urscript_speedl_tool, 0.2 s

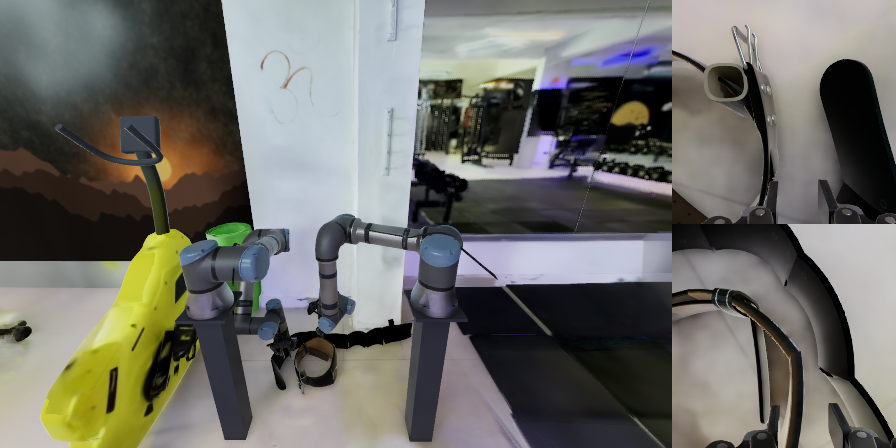R -93 1054 1131, -9 99 11, 51 -5 86, 37. L -277 1076 1005, 13 99 -4, -97 11 -23, 30. Camera 1212, -1 34 94, 100 2 0

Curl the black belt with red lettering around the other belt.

speedl(in_tool([-0.021, -0.010, -0.004, -0.01, 0.06, 0.08]), a=5) # right
rq_move(150) # right
speedl(in_tool([-0.002, -0.020, 0.006, -0.07, -0.05, 0.02]), a=5) # left
rq_move(169) # left
